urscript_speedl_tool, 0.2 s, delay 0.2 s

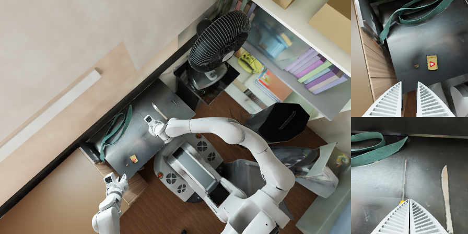R -162 1234 221, -30 90 30, 68 -2 74, 0. L -324 1154 -119, -15 95 28, 89 1 45, 27. Camera 1300, 0 98 21, 100 0 0

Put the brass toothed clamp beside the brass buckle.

speedl(in_tool([-0.012, 0.013, -0.003, -0.04, -0.07, 0.09]), a=5) # right
rq_move(255) # right
speedl(in_tool([0.000, 0.000, 0.000, 0.00, 0.00, 0.00]), a=5) # left
rq_move(193) # left
